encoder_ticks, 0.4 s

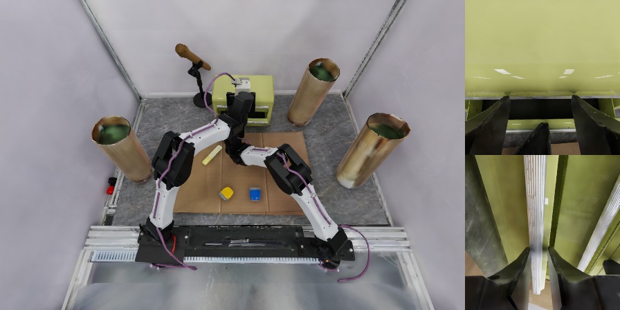R joints 46 143 97 28 42 -79, 522 39 72, 97 5 -25, 25 3 97, 19. L joints -35 123 97 5 -33 -13, 549 37 163, 95 1 -32, 2 -100 2, 64. Camera -98 6 853, 49 7 -87, 8 -100 -3
2567,3679,3149,2364,2524,1151,19,1655,3452,3149,2102,1673,1897,64

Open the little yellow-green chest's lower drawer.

2603,3625,3035,2421,2558,1168,0,1652,3443,3154,2064,1677,1899,63
